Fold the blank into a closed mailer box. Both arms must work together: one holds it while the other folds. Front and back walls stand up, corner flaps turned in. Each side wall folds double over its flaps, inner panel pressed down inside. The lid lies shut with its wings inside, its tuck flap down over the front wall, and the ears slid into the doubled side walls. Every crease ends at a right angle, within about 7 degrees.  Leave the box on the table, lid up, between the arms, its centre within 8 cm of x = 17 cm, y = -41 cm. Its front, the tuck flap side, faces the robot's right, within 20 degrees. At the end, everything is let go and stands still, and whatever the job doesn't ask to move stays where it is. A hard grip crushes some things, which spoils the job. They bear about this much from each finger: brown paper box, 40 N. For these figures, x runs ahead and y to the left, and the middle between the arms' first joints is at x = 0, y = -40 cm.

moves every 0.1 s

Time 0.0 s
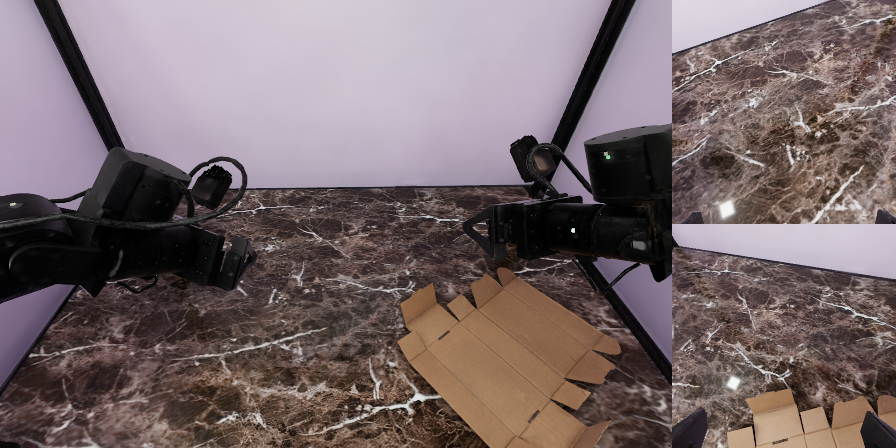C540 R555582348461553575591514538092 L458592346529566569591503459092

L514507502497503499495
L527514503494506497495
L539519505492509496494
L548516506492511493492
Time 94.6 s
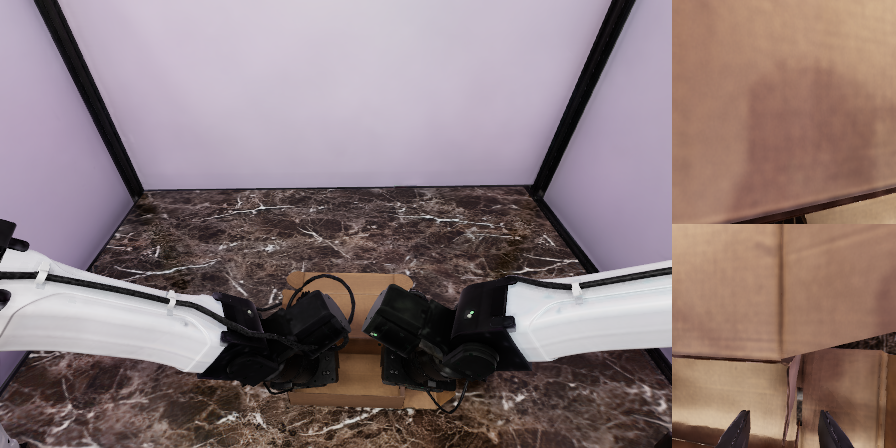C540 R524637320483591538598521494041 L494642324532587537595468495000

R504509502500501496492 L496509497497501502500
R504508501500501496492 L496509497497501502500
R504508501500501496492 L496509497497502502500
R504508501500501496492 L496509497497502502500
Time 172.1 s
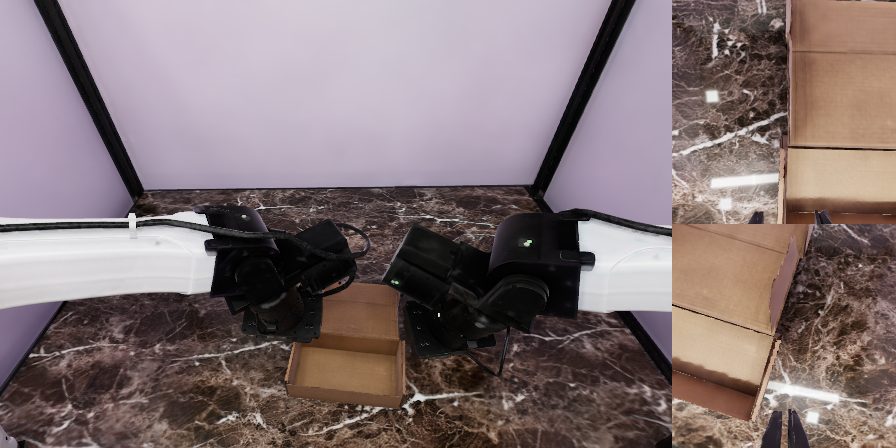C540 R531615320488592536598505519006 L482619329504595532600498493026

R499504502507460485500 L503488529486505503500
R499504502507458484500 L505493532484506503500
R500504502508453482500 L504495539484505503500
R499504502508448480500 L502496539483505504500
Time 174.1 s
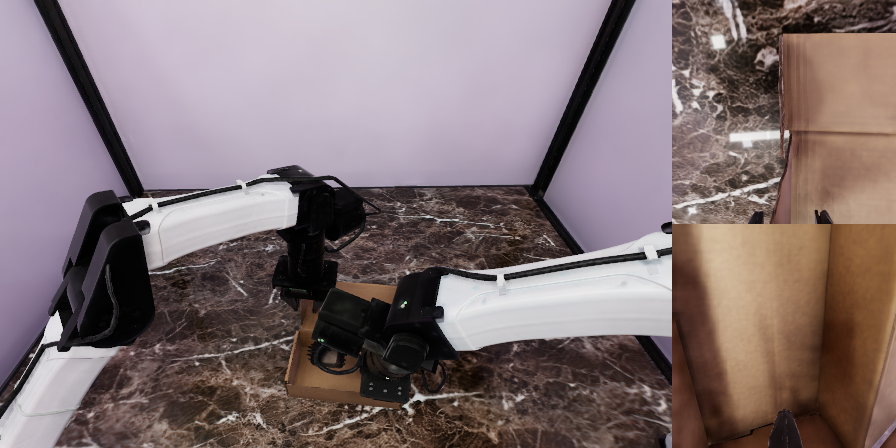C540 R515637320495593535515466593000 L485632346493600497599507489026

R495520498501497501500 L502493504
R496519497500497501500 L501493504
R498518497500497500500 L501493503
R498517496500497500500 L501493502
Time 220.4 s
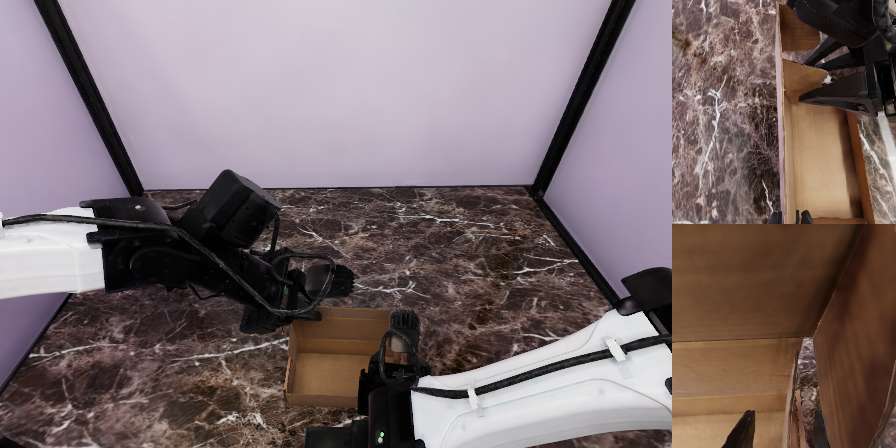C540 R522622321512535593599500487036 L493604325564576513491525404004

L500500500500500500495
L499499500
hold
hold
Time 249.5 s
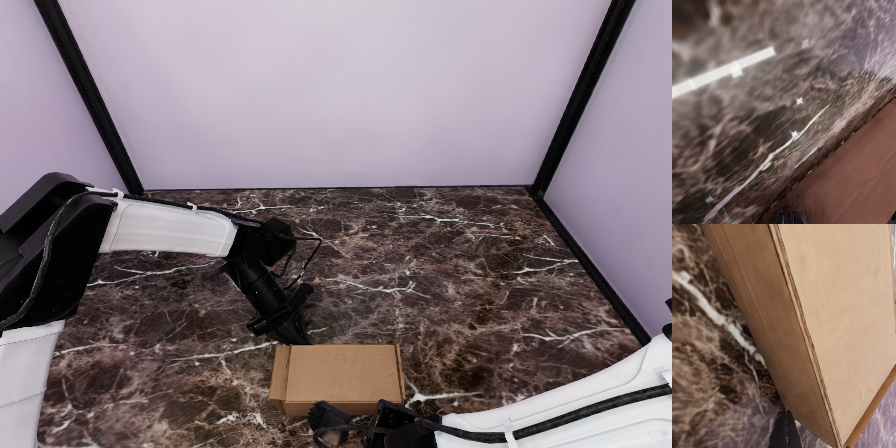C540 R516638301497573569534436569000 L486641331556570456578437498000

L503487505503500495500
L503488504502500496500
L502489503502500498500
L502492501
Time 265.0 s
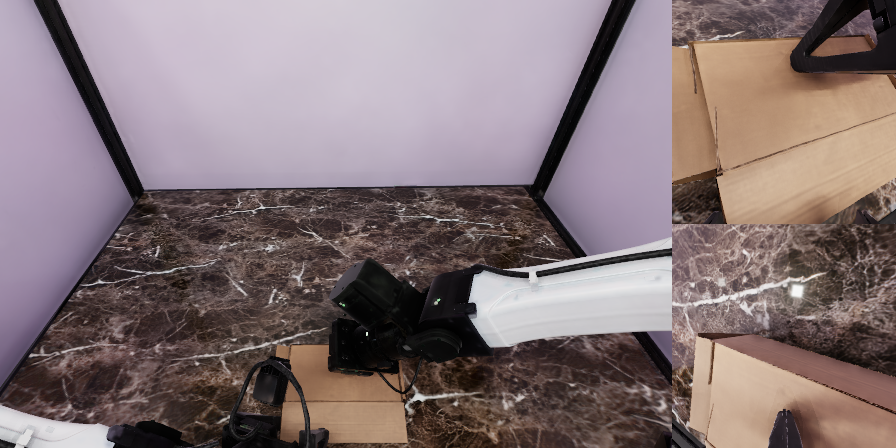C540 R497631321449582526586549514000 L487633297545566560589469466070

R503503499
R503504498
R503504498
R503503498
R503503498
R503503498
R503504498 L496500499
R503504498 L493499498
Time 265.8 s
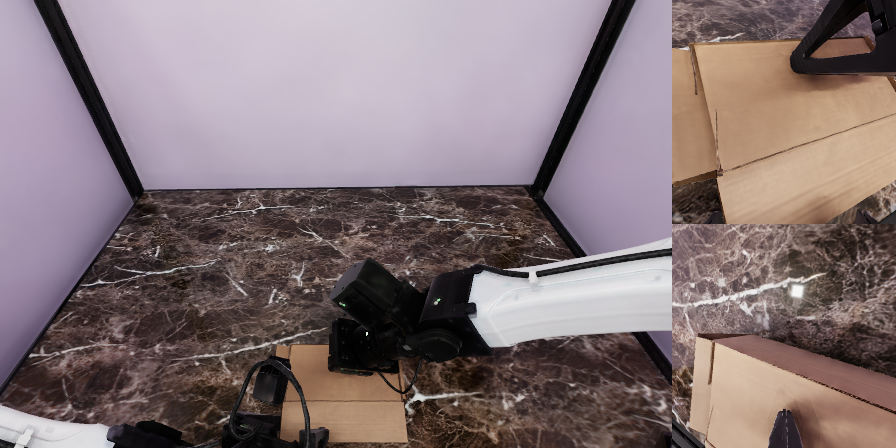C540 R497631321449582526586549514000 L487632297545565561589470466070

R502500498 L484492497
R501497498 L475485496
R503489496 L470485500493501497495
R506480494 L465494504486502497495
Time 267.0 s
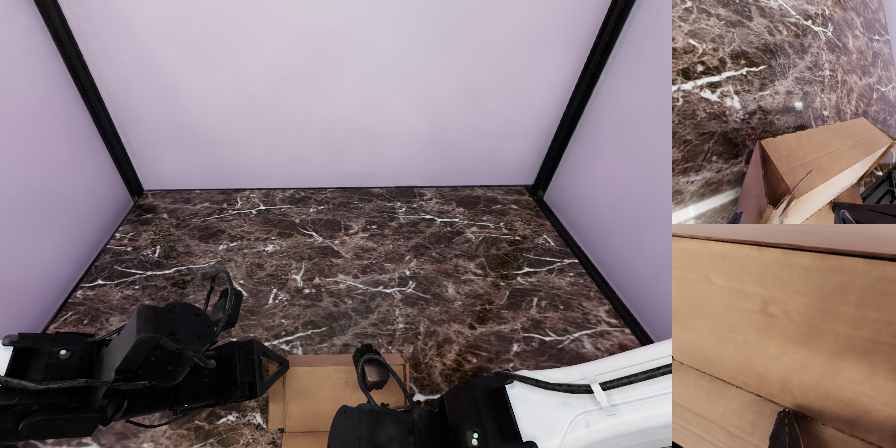C540 R506633294463581546593527527000 L477620313563566541575435488046

R497475481532510507500 L499534495473514492492
R497479482532511508500 L503537493471514491492
R494476491525510510500 L503534486475514493492
R493480500521509509500 L502529478482513496492
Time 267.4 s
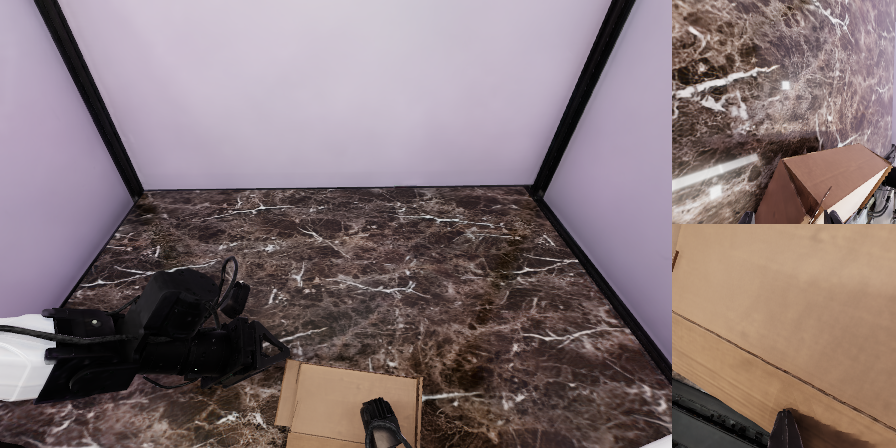C540 R509637286469569565594513531000 L478626319569567527570428499034

R487480508520508511500 L501522473488512497492
R482481508521507513500 L498521475490509499492
R481483505520505513500 L494526476491508501492
R479480501517504514500 L493527477491507503492
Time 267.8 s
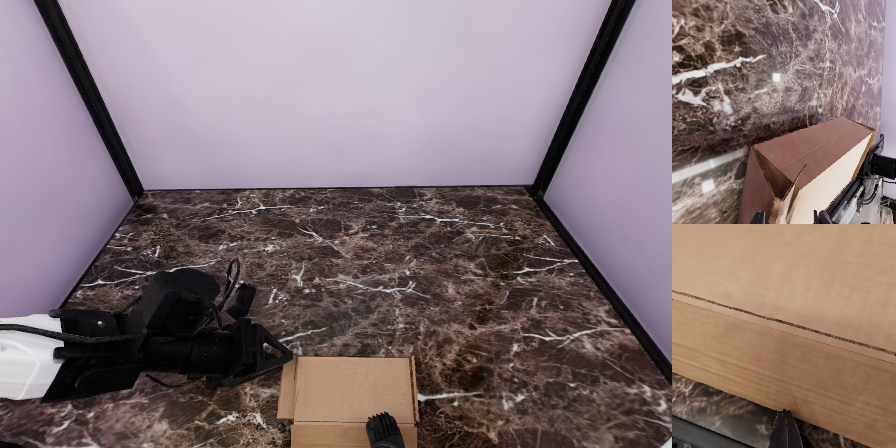C540 R512642288475558577596503528000 L480625318573564524566425497023

R475475503512503516500 L492526478491506503492
R474474505508503517500 L492524479491506503492
R475476506505502516500 L491523479491506503492
R476478506503501515500 L491524478490506504493
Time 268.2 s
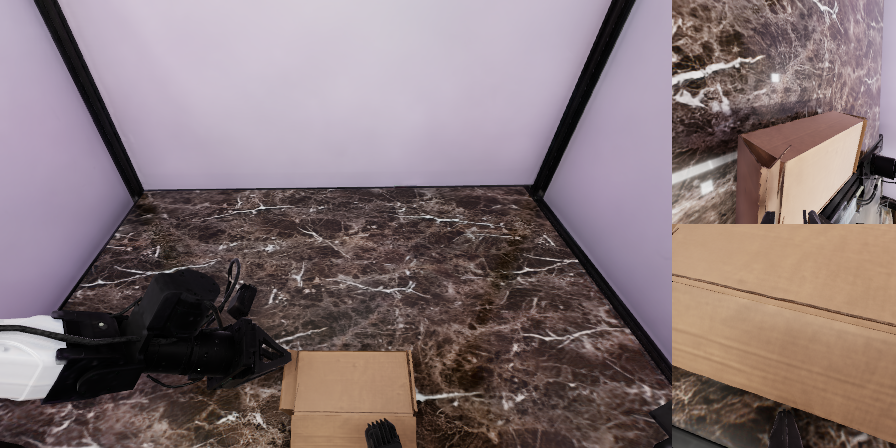C540 R511643289474553581596504528000 L480626318574563524566425497012

R477479507503501514500 L491525478490506504494
R479480507503501513500 L492522480491506504495
R481480505503500512500 L494514485493504502495
R482480503503500511500 L497506491496503501500
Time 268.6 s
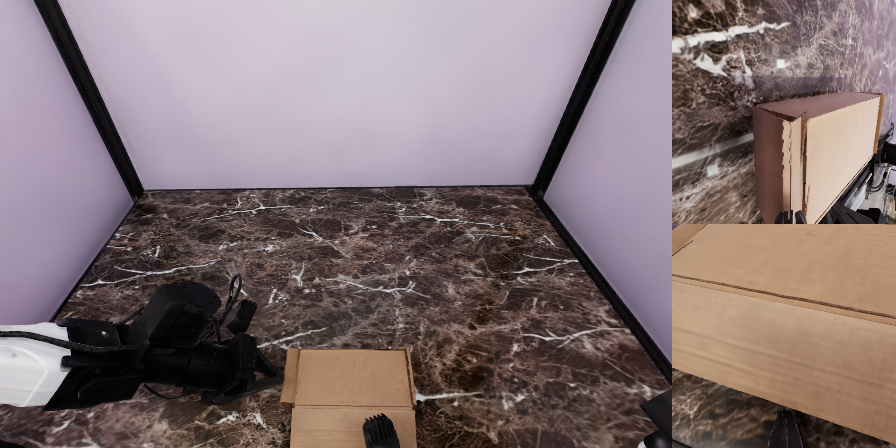C540 R509642291473551582596507527000 L478631313573567516568426499000

R483480502502500510500 L499502495
R484480501502500510500 L499500498
R484480501502501510500
R485481501502501509500
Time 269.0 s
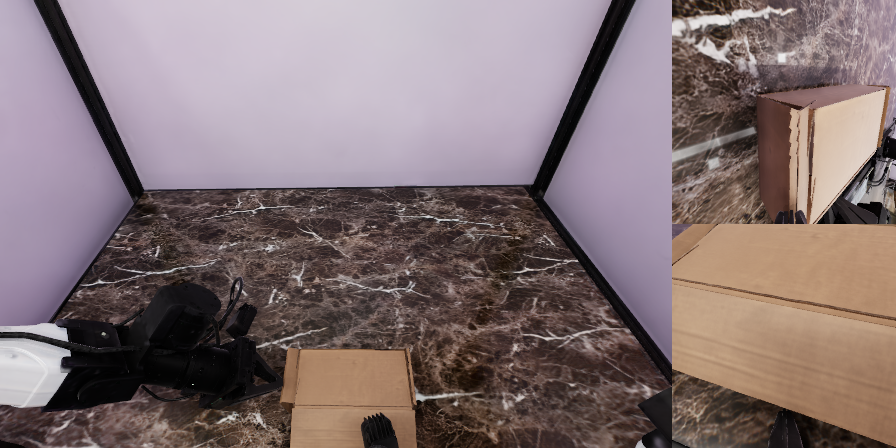C540 R508642291471550582596509528000 L478632312572568514568427500000

R488481501502501508500
R489483501502501507500 L500498501
R491485501501500505500 L501498502
R494488500500500504500 L501498502
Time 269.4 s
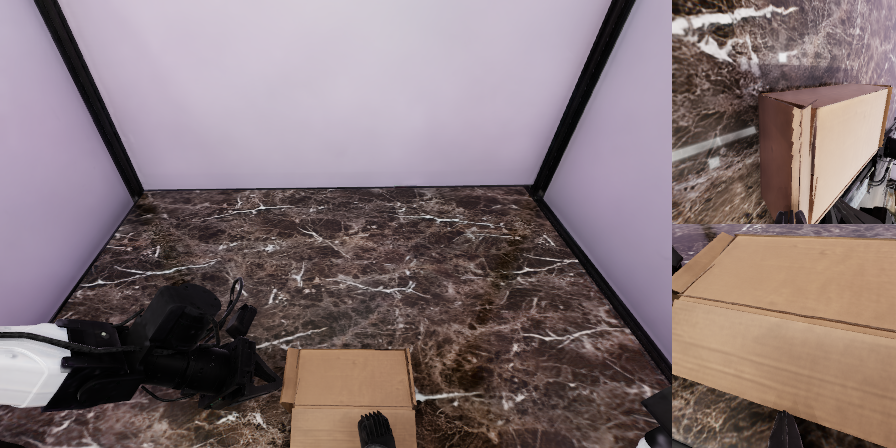C540 R506639291470548582595513528000 L478632311572568514568427500000

R497492500 L500498502
R499496500 L501498502
L501498502
R501502500 L501498502
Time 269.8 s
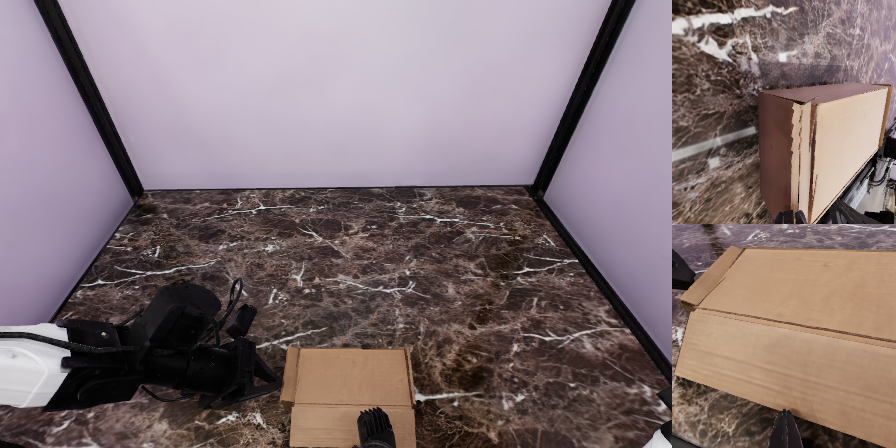C540 R505637291468547583595516528000 L478632311572568514568427500000

R501502499 L500498502
R501502500 L500498502
R501502500 L500498502
R501502500
R501502499
R501502499
R501502499
R501502499
R501502499 L500495499
R501502499 L499491498
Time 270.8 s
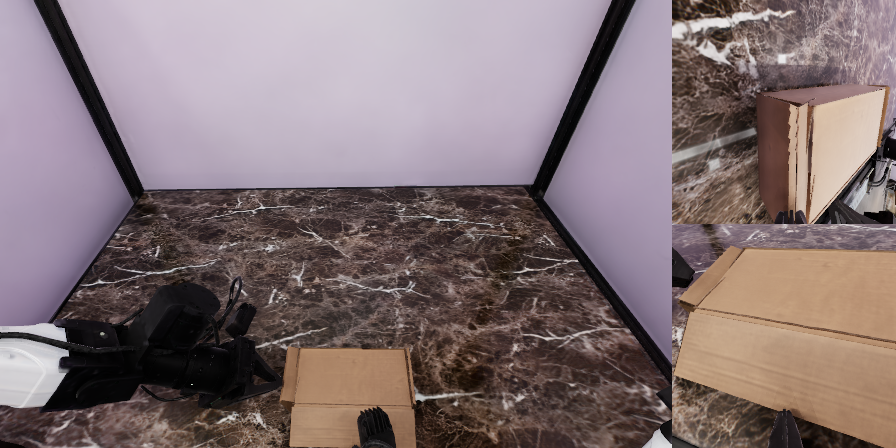C540 R505637291469547583595515527000 L478631312572567515568427499000

R501502500 L502485499
R501502499 L505482500
L519487501
L529492500
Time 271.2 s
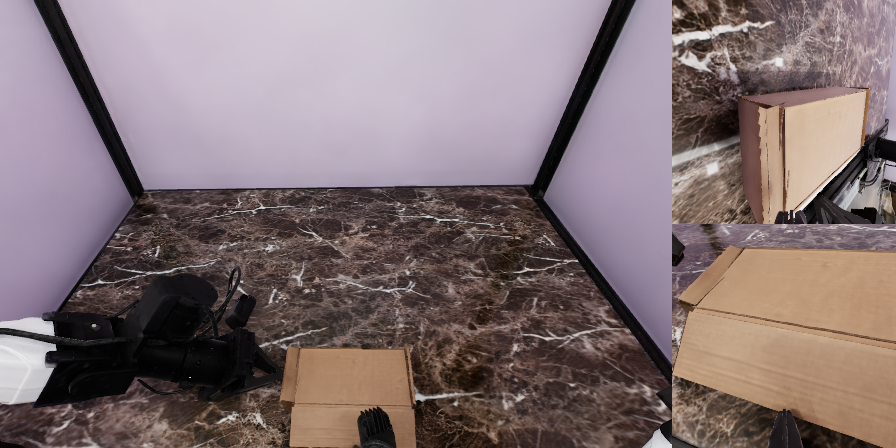C540 R505637291469547583595515528000 L480626312573566516567426497000

L526498498
L523507500497498501500
L520508503498497500500
L519505504
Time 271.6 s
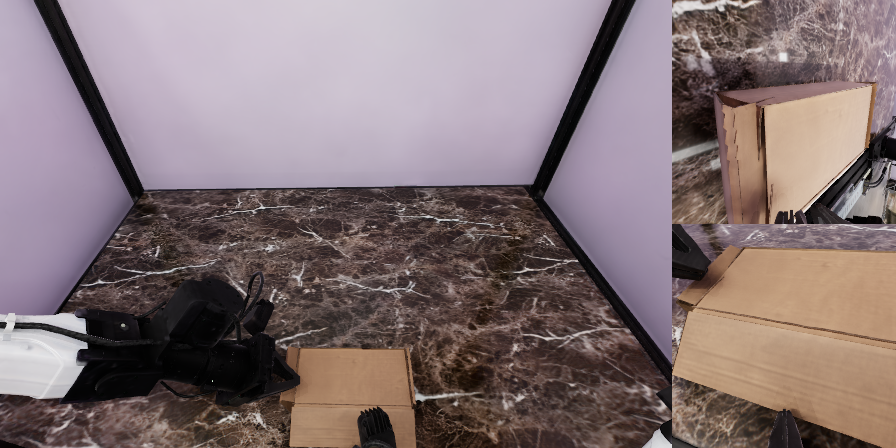C540 R505637291469547583595515528000 L485629311571569513570429498000

L516504504
L512503504500498497500
R501501497 L510503503500499497500
R501500494 L507505502
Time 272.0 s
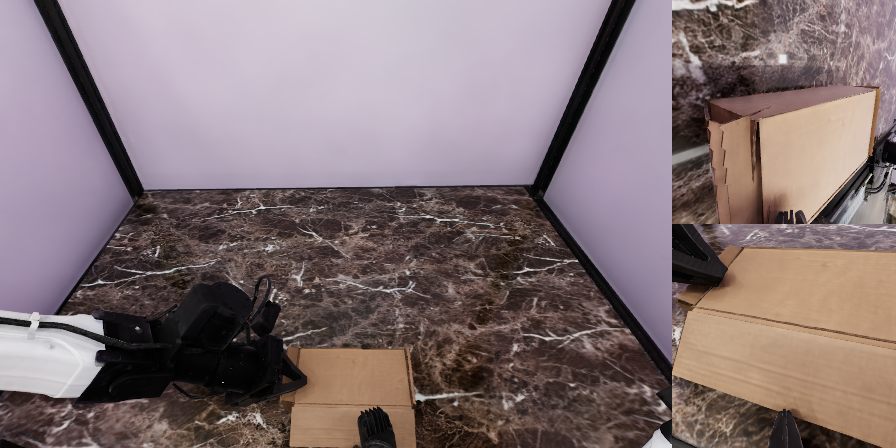C540 R505637291469547583595515527000 L487631312572568515569428498000

R501500492 L505506501
R499502492 L503505500
R498506492 L502506499
R499509494 L501506498
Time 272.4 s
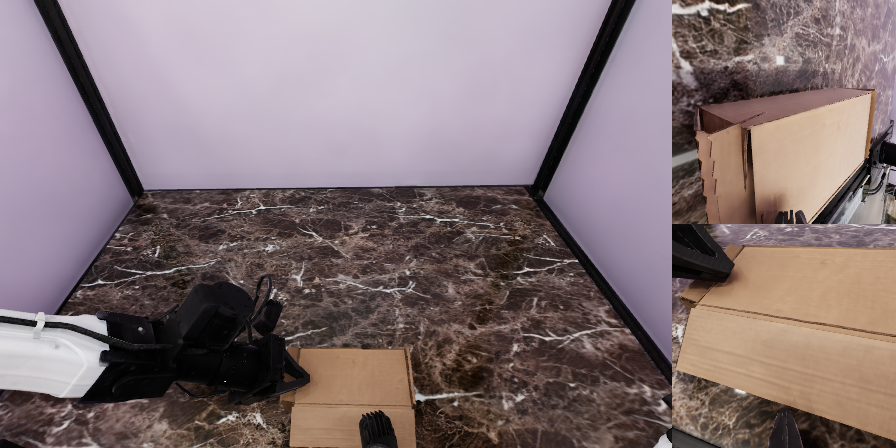C540 R505637290469547582595515527000 L488631312573567515568427497000

R500509496 L501507498
R499507496 L500507498
R499504497 L500507498
R499503497 L500507498
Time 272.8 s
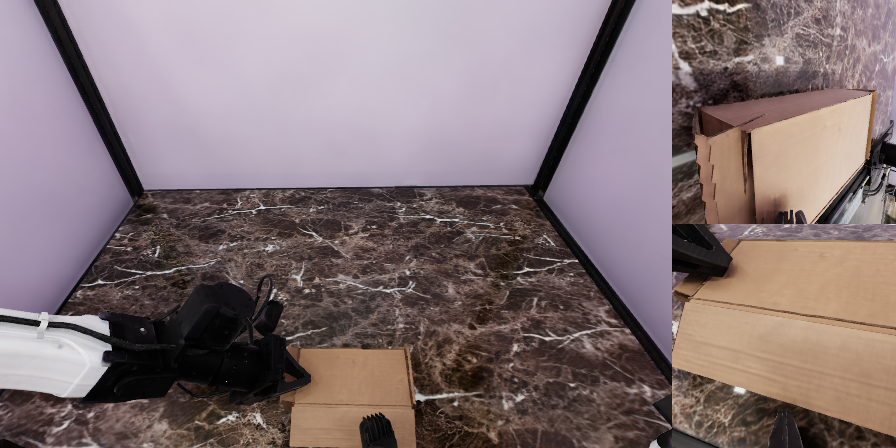C540 R506638290470548583595515527000 L488631313572567515568427498000

R499503497 L500505498
R499503497 L499503498
R499503497 L499503498
R499502498 L498503497
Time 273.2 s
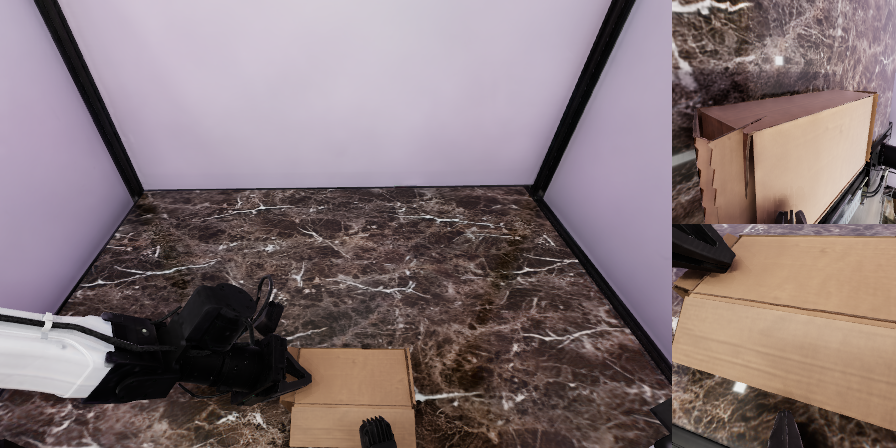C540 R506639289469548582595514527000 L489631313573567515568426499000

R498501499 L498503498
R498499500 L498503498
R498499500 L498503498
L498503498
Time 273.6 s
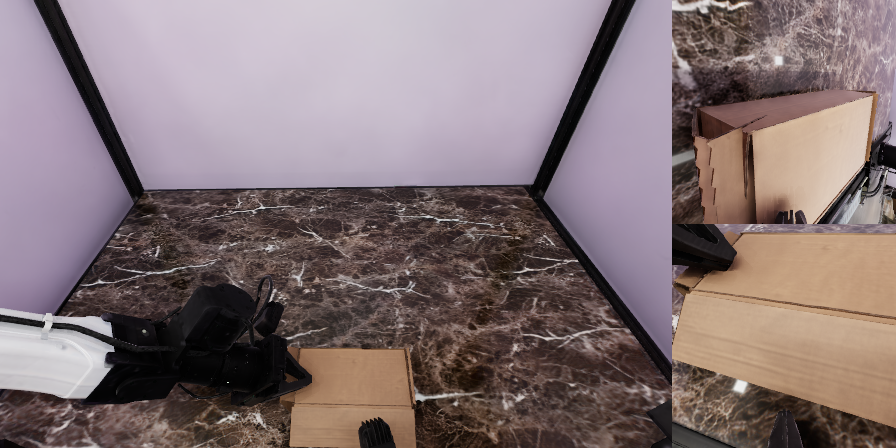C540 R505639289469548582595515527000 L489631313573567515568426499000

L498503498
L498503498
L498503498
R500500504 L498503498
R500501507 L498503498
R501501511 L498503498
R503501513 L498503498
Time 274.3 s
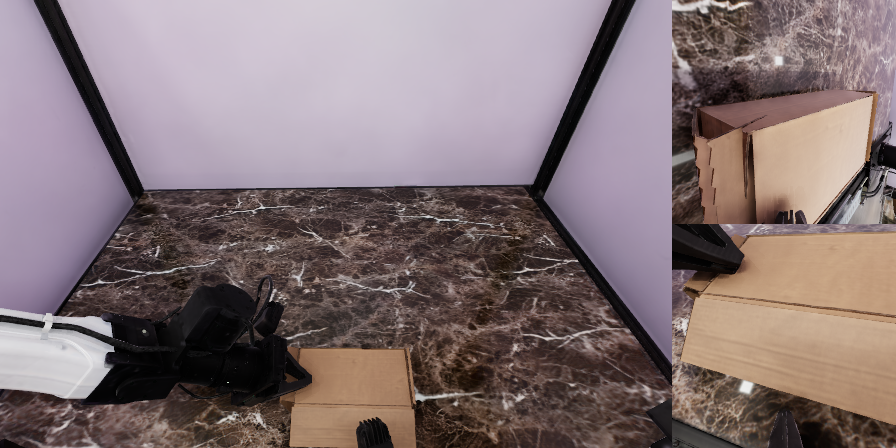C540 R504639289468547582595518527000 L489631313573567515568426499000

R505499511501500497500 L498503499
R507496507501500496500 L498503499
R506491502501499497500 L498503499
R505488501501499497500 L498503498
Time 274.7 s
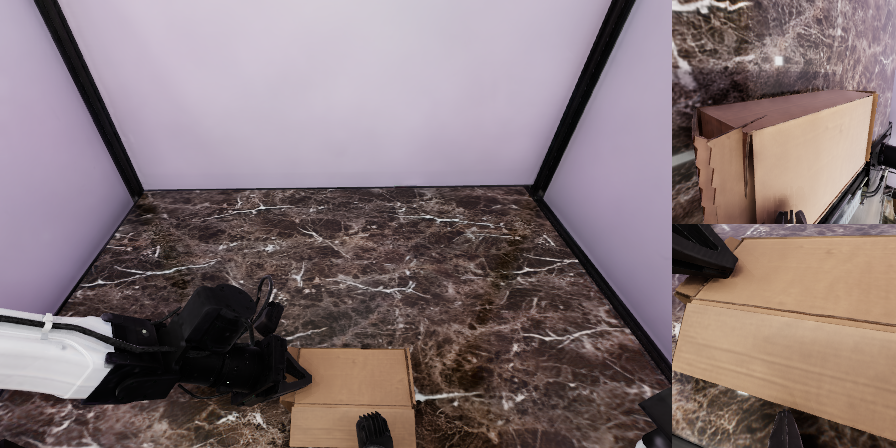C540 R504640291469547582595517527000 L489632313573567515568426499000

R505484501 L498502499
R504480501 L498502499
R502477501 L498502498
R501476501 L498502499
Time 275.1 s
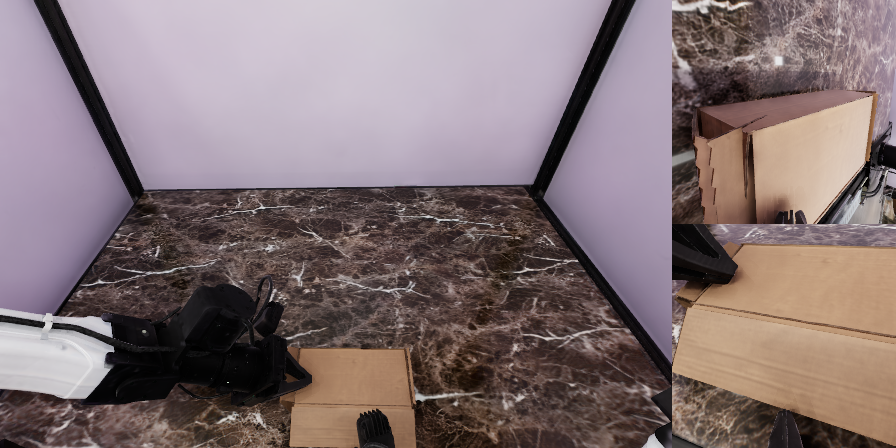C540 R505637291470547583595515527000 L489632313573567515568426499000

R502481501 L498502499
R503485501 L498502499
R503488501 L499502499
R502489501 L499502499
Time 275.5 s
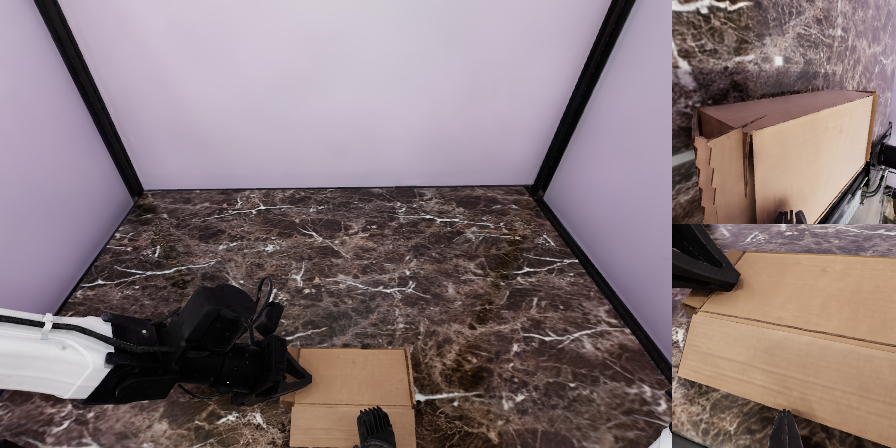C540 R505636291470547583595514527000 L489632313573567515568426499000

R501489501 L499502499
R501488501 L499502499
R501489501 L499502499
R501493501
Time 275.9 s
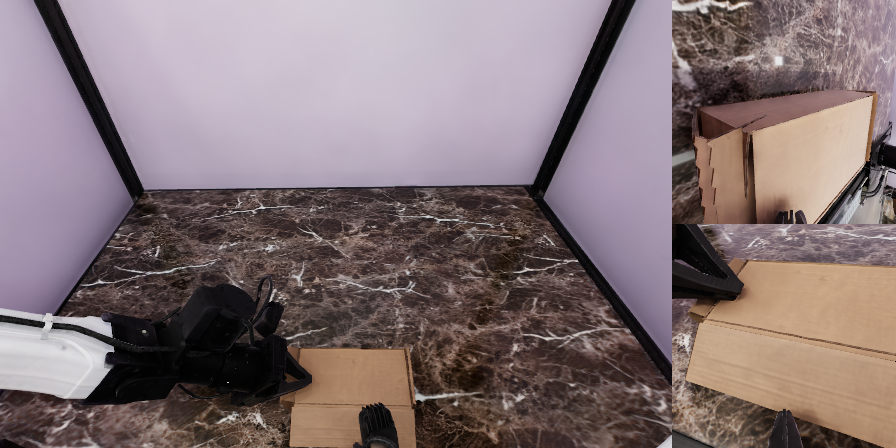C540 R505633291469547583595516527000 L489632313573567515568426499000

R501498501
R501502501
R501502501
R501502501
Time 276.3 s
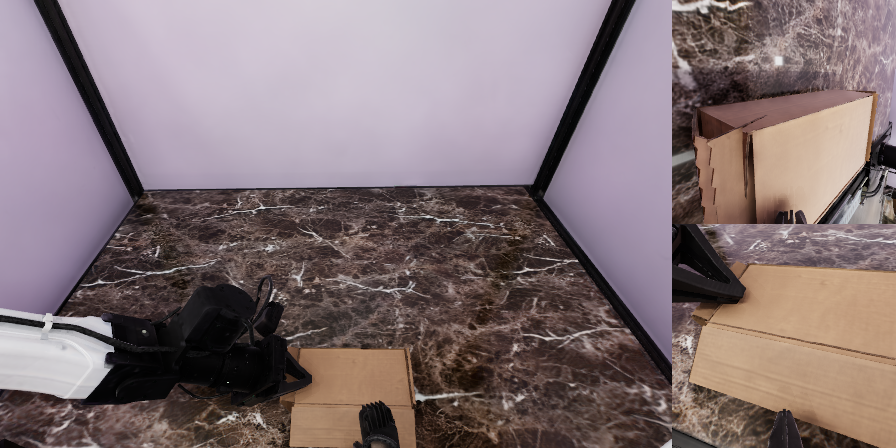C540 R505632291469547582595515527000 L489632313573567515568426499000

R501502501
R501502501
R501502501
R501502500
R501502500
R501502501
R501507496
R500512491
R500519492
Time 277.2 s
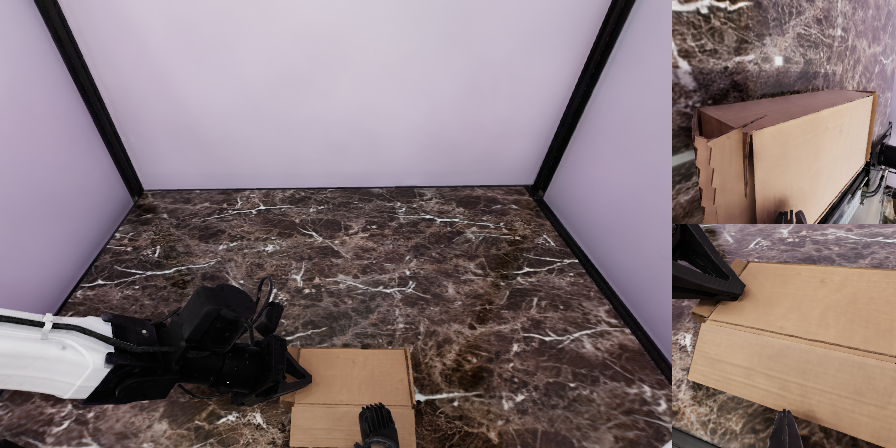C540 R505634290469547582595514528000 L489632313573567515568426499000

R500523493
R499520496
R498513500500501503500
R498509503500501503500
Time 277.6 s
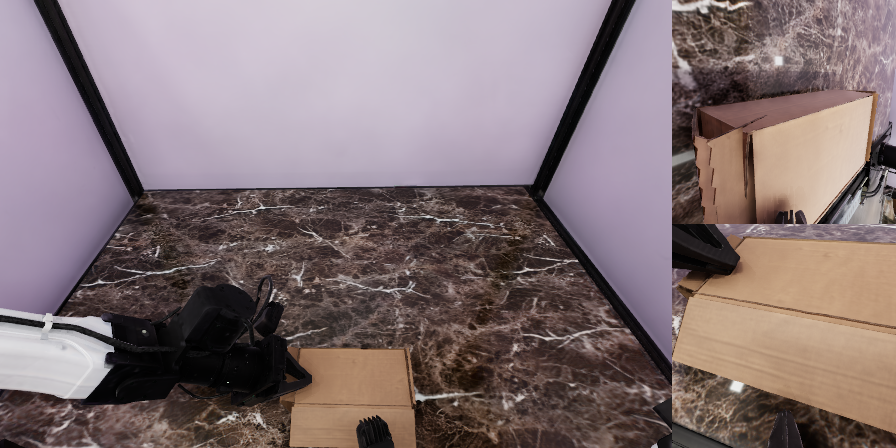C540 R505638289469548582595513528000 L489632313573567515568426499000

R500507506500501503500
R502507509
R503507509
R502504511
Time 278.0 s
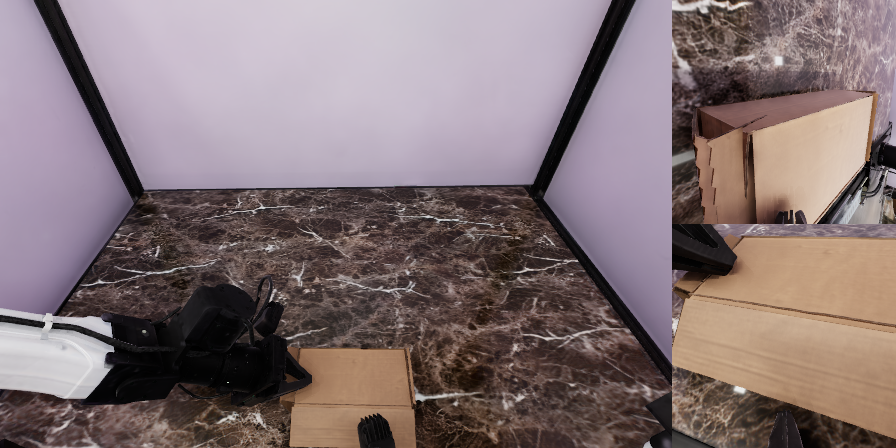C540 R505639290469547582595514528000 L489632313573567515568426499000

R501503511
R501502509
R500501506
R500500505
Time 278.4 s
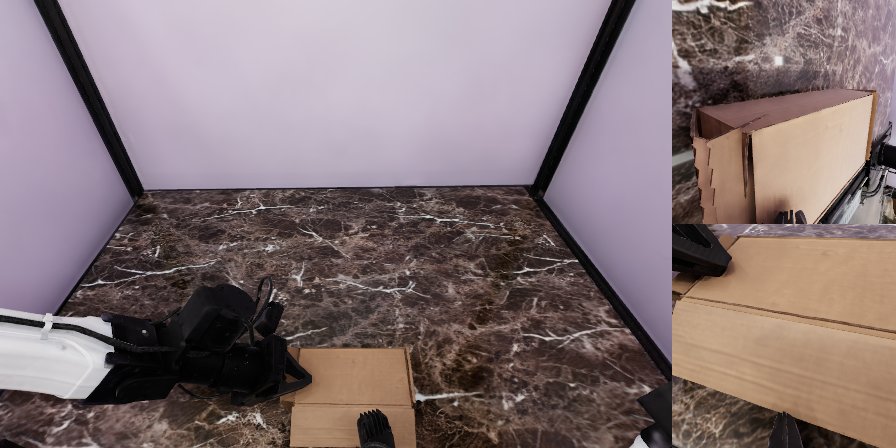C540 R505640292469547583595513529000 L489632313573567515568426499000

R500500504
R500499504
R500499504
R500499504
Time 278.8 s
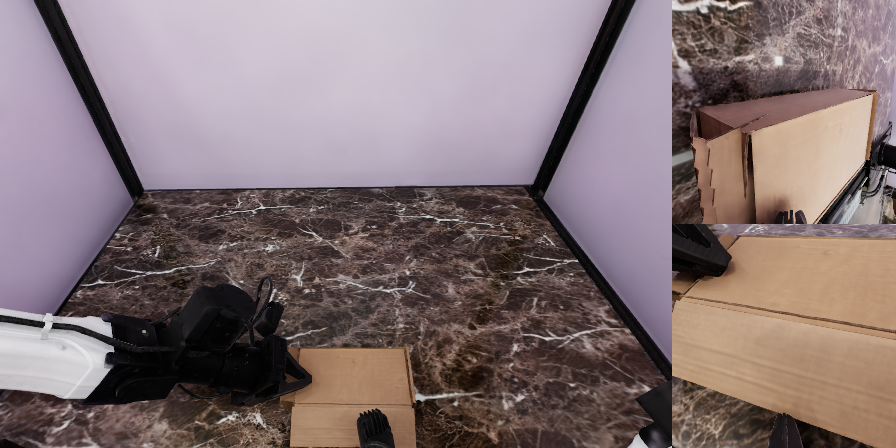C540 R505640292469547582595514528000 L489632313573567515568426499000

R500499504
R500498502
R500498501
R500497500
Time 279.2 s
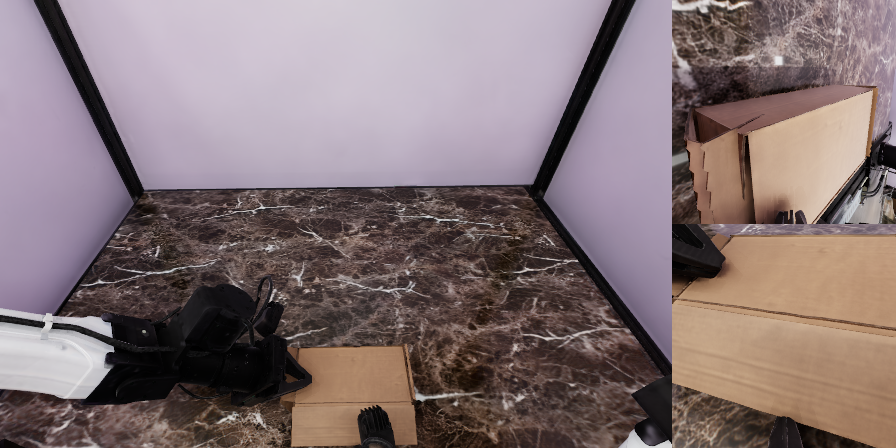C540 R506641293469547583595514528000 L489632313573567515568426499000

R500497500
R500497500
R500498500
hold
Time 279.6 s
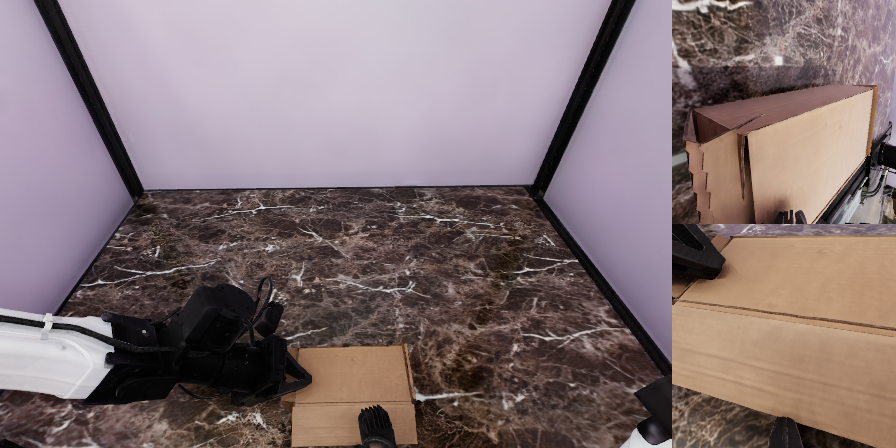C540 R506640293469547582595514528000 L489632313573567515568426499000

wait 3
R499497499
R499495499
R499492498
R499489496
R499487496
